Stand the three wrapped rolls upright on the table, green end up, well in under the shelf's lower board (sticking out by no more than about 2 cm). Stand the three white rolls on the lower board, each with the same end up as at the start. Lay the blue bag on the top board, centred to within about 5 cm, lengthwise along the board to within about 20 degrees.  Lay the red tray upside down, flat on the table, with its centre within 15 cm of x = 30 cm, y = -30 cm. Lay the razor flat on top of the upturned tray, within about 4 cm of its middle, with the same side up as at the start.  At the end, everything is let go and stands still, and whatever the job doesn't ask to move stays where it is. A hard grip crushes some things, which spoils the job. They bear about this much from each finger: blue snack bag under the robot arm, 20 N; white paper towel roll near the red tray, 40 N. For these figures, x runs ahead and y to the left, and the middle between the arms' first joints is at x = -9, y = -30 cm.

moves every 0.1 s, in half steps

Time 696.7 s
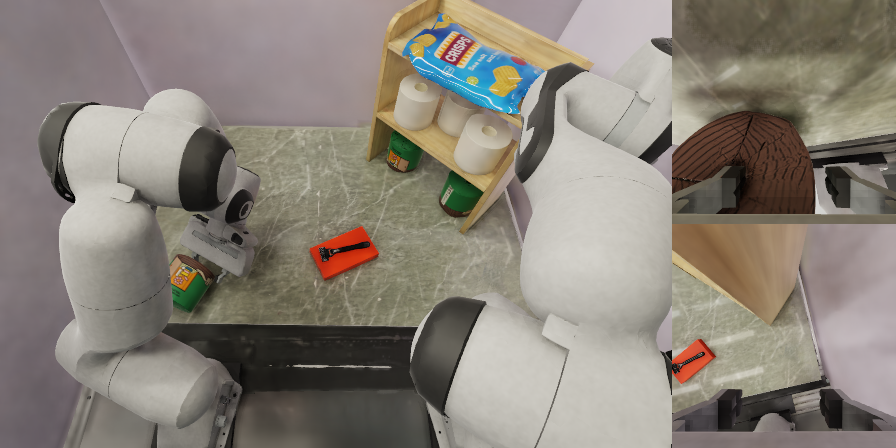C559 R612640356499600500597501477060e544578257 L421723342461558429588500452060e444586324

L498504501
L498504501
L498504501498500501491
L499504503498500501491
L499504503498500501481
L500502504498500501481
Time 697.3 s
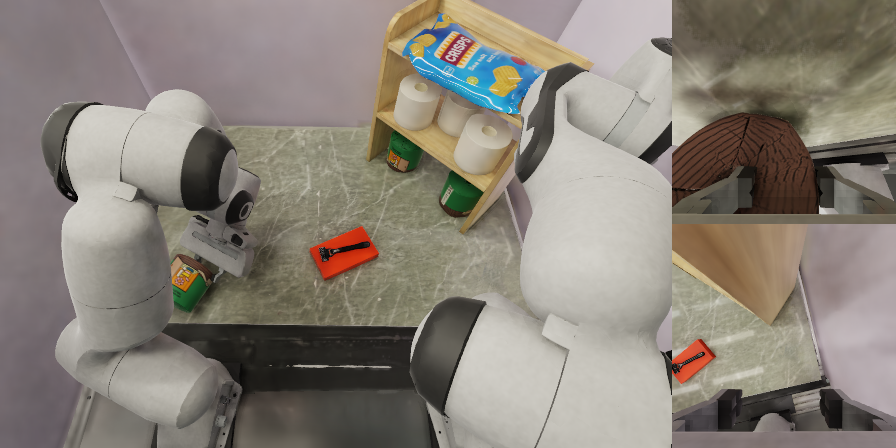C559 R612640356499600500597501477060e544578257 L421723342461558428588500452038e444586325

L500500504500500500481
L500498504500500500481
L500498504500500500491
L502498503500500500491
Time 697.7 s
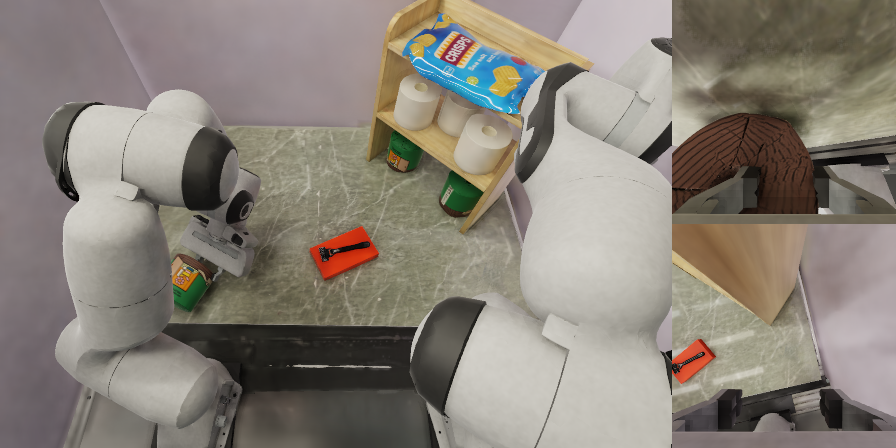C559 R612640356499600500597501477060e544578257 L421724342460558428588500452035e444586325

L501468502500500500491
L500438500
L501440497
L502448496
